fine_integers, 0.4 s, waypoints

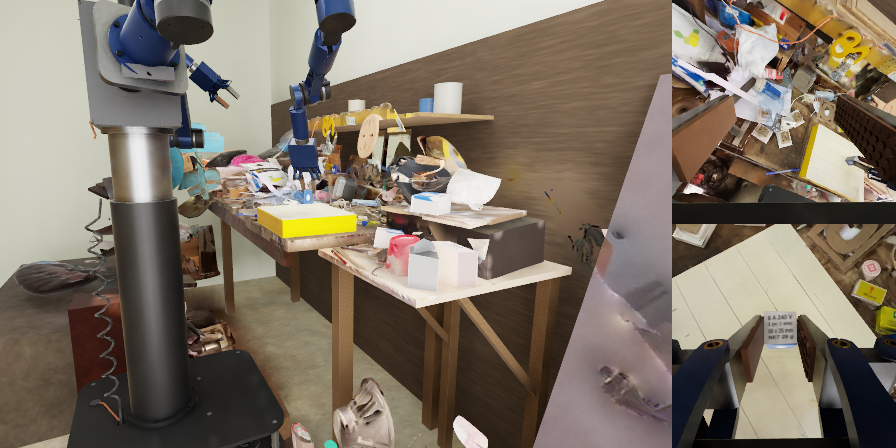R 446 84 134, 30 46 -83, 83 -56 -1, 26. L 311 528 445, 77 1 -64, 32 -87 38, 75. Camera -75 -1147 261, 44 88 -18, 89 -45 0
44608,8407,13391,-24436,-12970,-7311,2622,31113,52789,44459,25773,6905,12124,7502

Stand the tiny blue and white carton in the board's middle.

43941,10176,13146,-23461,-13885,-7567,2376,31089,52787,44439,25769,6923,12109,7502
